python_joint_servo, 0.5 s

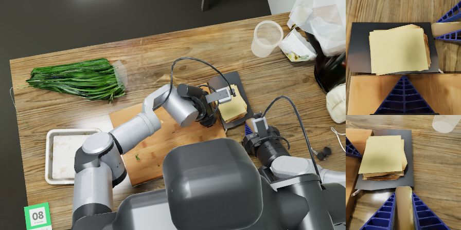R joints -2 -64 62 -114 43 43 9, 281 -272 18, 76 9 -65, 16 -99 5, 31. L joints -59 10 -66 -62 62 48 114, 348 -161 31, 5 -54 -84, -99 -12 2, 0. Camera 41 47 1444, 22 -4 -97, -20 -98 0
right.servo_j([-0.033, -1.110, 1.084, -1.988, 0.742, 0.759, 0.156])
right.gripper.move(0.031)
left.servo_j([-1.036, 0.172, -1.150, -1.086, 1.083, 0.833, 1.991])
left.gripper.move(0.000)

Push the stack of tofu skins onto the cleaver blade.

right.servo_j([-0.032, -1.140, 1.082, -2.029, 0.720, 0.772, 0.145])
right.gripper.move(0.000)
left.servo_j([-1.050, 0.261, -1.132, -1.263, 1.055, 0.902, 1.882])
